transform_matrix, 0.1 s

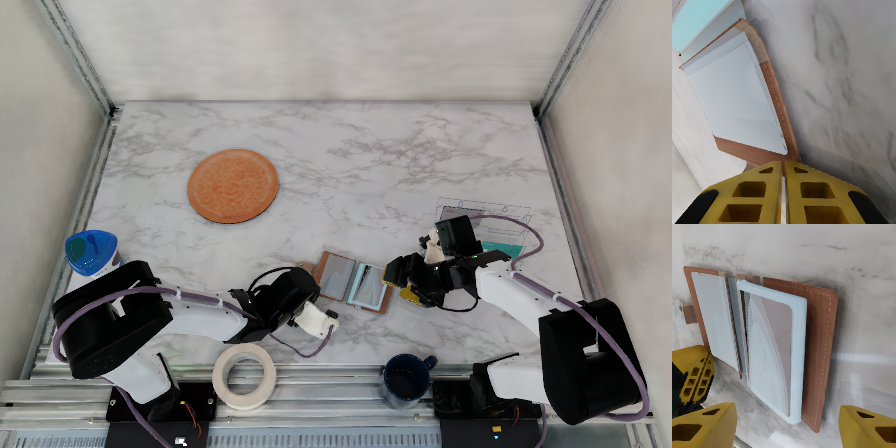R 215 -142 47, 16 63 -76, -25 -72 -65, 50. L 224 31 12, 57 -39 -72, -52 51 -69, 0. Camera -164 -6 944, 51 -2 -86, -1 -100 1
right matrix: 0.955 -0.248 0.162 0.215 -0.293 -0.716 0.634 -0.142 -0.041 -0.653 -0.756 0.047; gripper: 0.050
left matrix: -0.633 -0.518 0.575 0.224 -0.769 0.506 -0.391 0.031 -0.088 -0.690 -0.719 0.012; gripper: 0.000

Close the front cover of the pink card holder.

right matrix: 0.953 -0.270 0.136 0.218 -0.294 -0.725 0.622 -0.140 -0.069 -0.633 -0.771 0.040
left matrix: -0.659 -0.537 0.526 0.215 -0.746 0.556 -0.367 0.038 -0.095 -0.634 -0.767 -0.002
